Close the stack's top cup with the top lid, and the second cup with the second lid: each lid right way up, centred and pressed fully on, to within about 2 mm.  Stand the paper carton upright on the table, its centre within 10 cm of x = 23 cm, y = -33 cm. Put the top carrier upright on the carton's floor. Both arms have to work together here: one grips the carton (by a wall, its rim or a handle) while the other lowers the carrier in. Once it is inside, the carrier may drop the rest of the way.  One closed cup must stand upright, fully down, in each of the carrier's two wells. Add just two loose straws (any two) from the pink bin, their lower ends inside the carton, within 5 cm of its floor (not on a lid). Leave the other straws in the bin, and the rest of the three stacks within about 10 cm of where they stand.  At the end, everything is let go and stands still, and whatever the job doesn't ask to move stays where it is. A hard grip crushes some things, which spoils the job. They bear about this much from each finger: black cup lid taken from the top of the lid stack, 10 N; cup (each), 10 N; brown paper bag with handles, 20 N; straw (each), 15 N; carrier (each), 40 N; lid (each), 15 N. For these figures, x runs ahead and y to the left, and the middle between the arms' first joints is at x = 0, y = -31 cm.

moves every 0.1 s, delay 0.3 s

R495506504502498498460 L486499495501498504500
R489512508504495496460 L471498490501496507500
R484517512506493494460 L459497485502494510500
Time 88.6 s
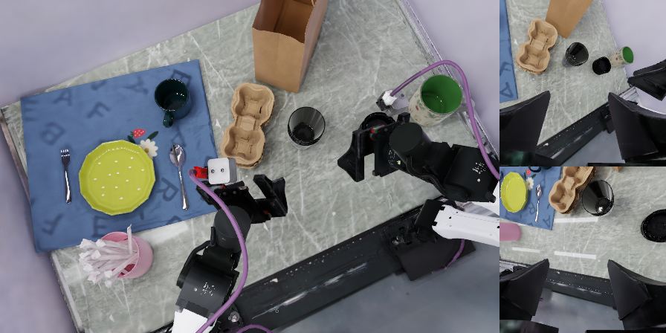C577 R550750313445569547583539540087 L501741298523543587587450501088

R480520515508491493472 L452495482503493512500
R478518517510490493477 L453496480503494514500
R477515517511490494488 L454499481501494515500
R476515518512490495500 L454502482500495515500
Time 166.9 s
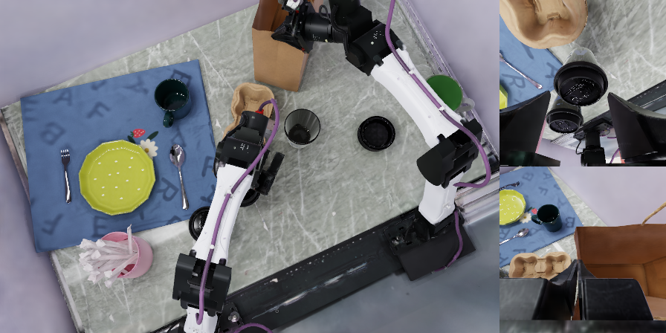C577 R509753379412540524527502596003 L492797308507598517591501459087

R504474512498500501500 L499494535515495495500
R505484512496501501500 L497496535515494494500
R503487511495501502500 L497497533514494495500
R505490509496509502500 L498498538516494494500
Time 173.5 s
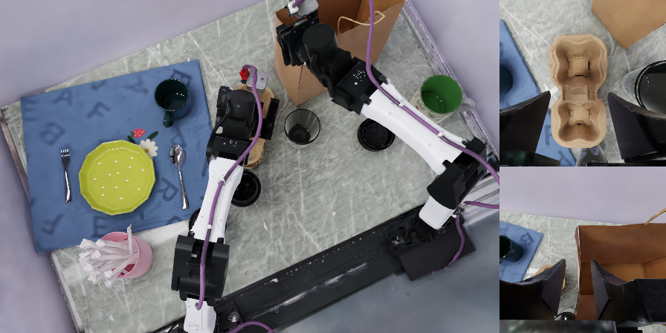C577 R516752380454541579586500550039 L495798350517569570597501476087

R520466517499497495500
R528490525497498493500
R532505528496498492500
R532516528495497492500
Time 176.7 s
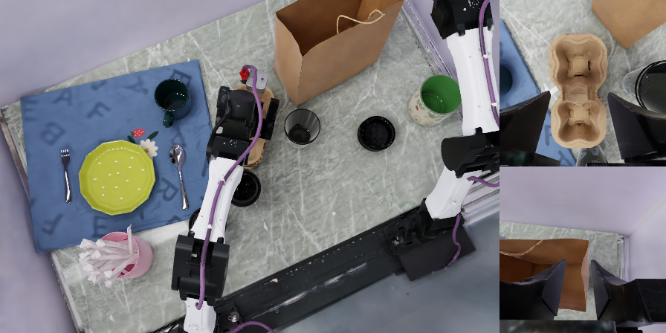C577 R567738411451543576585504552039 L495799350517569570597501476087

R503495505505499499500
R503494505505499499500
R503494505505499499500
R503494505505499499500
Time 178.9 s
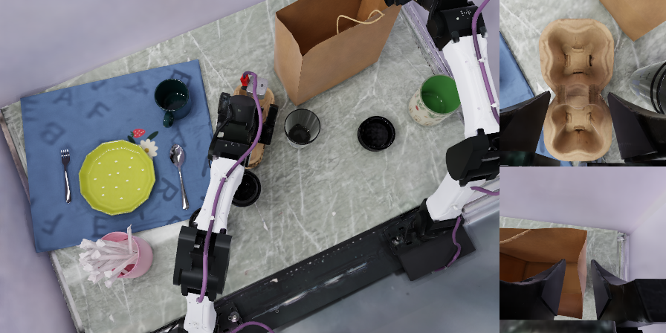C577 R569748411451542576585502553039 L495808349516571568597500476087

R501507503 L500505505
R502507503 L500506504
R502504502 L500503504
R502501502 L500500505
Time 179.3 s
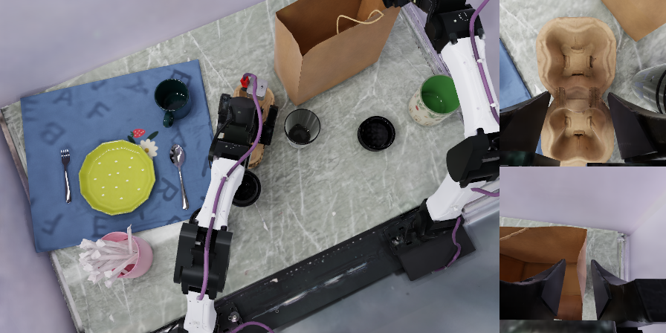C577 R569750411451541577585502553039 L495811350517571569597500476087

R501498503 L500497505
R501497503 L500496505
R501498502 L500497504
R502499502 L500497504
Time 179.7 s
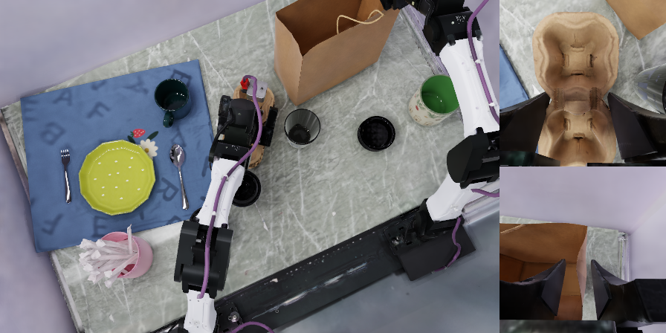C577 R569752411451541577585502553039 L495813350517570569597500476087

R502499502 L500497503
R502499502 L500498502
L500499502
hold
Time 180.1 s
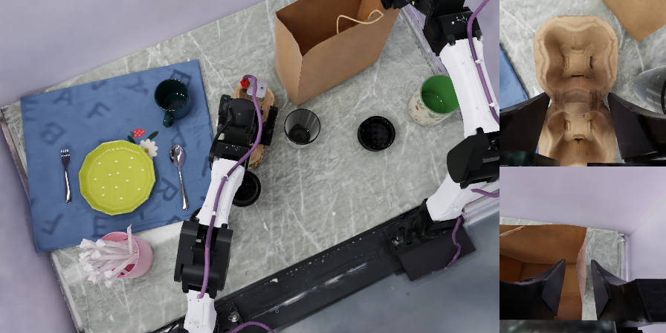C577 R569752412451540577585501553039 L496813350517570570597501476087

hold
hold
hold
hold
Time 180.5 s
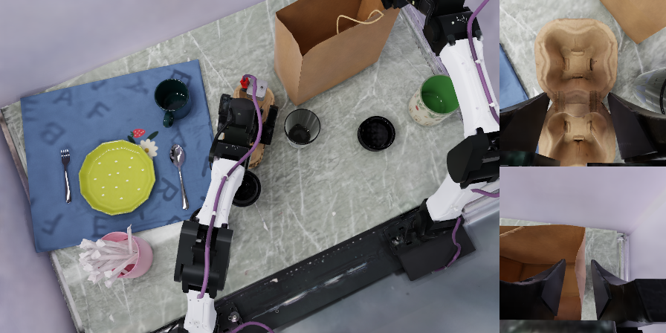C577 R569752412452540578585501552039 L496812351517569570597500476087

R499500500501500500466 L500499500500500501468
R499499500501500500466 L500499500500500501468
R500500500500500500476 L500499500500500500476
L500499500500501500484
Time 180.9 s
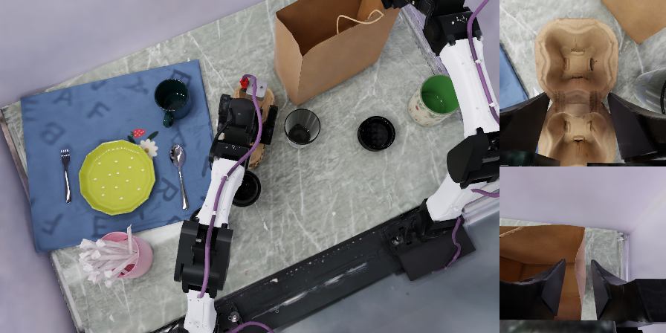C577 R569752412452540578586502552035 L496813351517569570597500477083

L500499500500501500485
R499502499 L500499500500501500485
R499501499
hold
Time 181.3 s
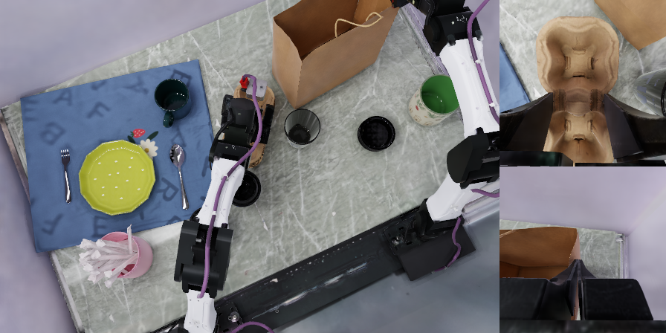C577 R569751412453540579586501551003 L495812351516569571597500477071

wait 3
L500484500
L499469500
L499460500
R497482494501499501500 L489445497501499500490
R495462489502499501500 L478435492501498500490
R497443484505500503500 L462428485501496500490
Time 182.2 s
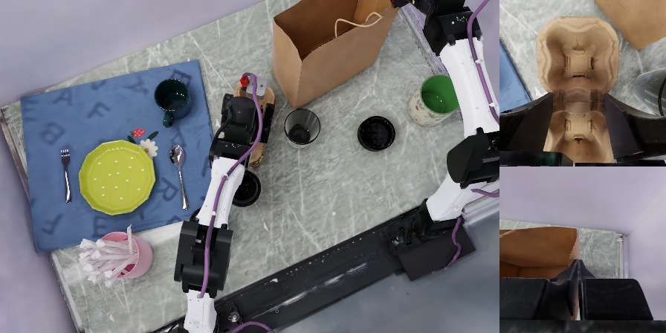C577 R569751412453540579586501551003 L496810351516570570597500477071

R500433481507500504500 L451423483502496500490
R506436477508500505500 L452427478502497500490
R511438474508499505500 L457434473
R516438473509499506500 L470442469
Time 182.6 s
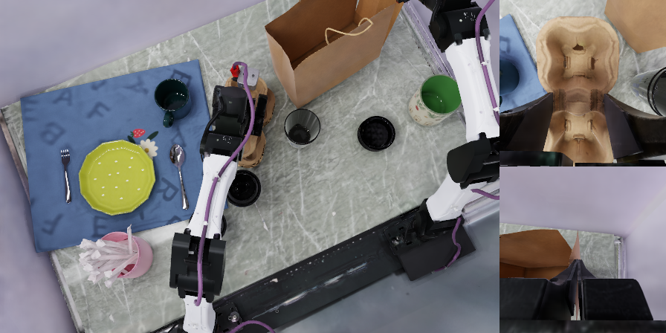C577 R569741410452537580586501551003 L489796351514570570598500481071

R519436473510499507500 L479446467498505500490
R512440467510498507500 L486448466499506500490
R501444460509496506500 L489449466499507500490
R487458456506494505500 L493454467499507500490
